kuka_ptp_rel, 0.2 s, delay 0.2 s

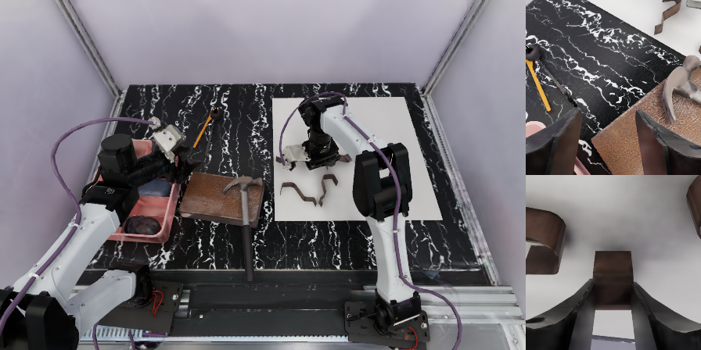R joints 25 135 116 -72 5 -92, 436 -161 46, 3 -8 -100, 89 45 -1, 29. L joints -2 56 34 1 36 21, 314 210 200, 74 -60 -28, -66 -74 -16, 47. Camera -107 -28 852, 50 7 -86, 11 -99 -1

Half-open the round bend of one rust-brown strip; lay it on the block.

R: PTP_REL {A1 -0.13, A2 2.03, A3 7.05, A4 -2.12, A5 -3.78, A6 15.33}
R: GRIP(0.0)
L: PTP_REL {A1 -4.50, A2 8.18, A3 1.53, A4 4.32, A5 -2.61, A6 -0.49}
L: GRIP(46.1)
